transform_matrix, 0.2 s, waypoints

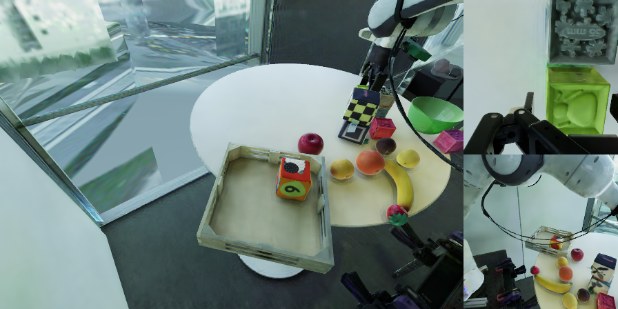R 654 -344 95, 0 0 -100, -72 69 0, 79. Camera 315 448 518, 58 -38 -72, -55 -84 0
matrix: -0.694 -0.720 0.002 0.654 -0.720 0.694 0.001 -0.344 -0.002 -0.001 -1.000 0.095; gripper: 0.079

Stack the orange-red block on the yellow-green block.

matrix: -0.694 -0.720 -0.004 0.653 -0.720 0.694 0.005 -0.343 -0.001 0.006 -1.000 0.095; gripper: 0.088
